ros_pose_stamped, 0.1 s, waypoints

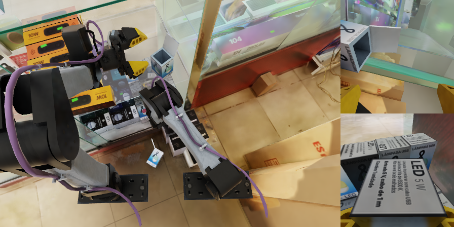R 485 53 268, 96 -1 -30, -1 -100 1, 55. L 386 57 645, 38 -91 -14, 24 -5 97, 87. Camera 8 -5 1116, 35 -2 -94, -3 -100 1
right_pose: {position: {x: 0.4846, y: 0.0527, z: 0.2681}, orientation: {x: 0.805, y: 0.000, z: 0.593, w: 0.008}}
right_gripper: {position: 0.0553}
left_pose: {position: {x: 0.3859, y: 0.0570, z: 0.6455}, orientation: {x: 0.722, y: 0.222, z: 0.061, w: 0.652}}
left_gripper: {position: 0.0866}

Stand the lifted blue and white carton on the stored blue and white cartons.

right_pose: {position: {x: 0.4925, y: 0.0551, z: 0.2662}, orientation: {x: 0.802, y: 0.008, z: 0.597, w: 0.007}}
right_gripper: {position: 0.0524}
left_pose: {position: {x: 0.3850, y: 0.0568, z: 0.6447}, orientation: {x: 0.724, y: 0.225, z: 0.060, w: 0.649}}
left_gripper: {position: 0.0873}
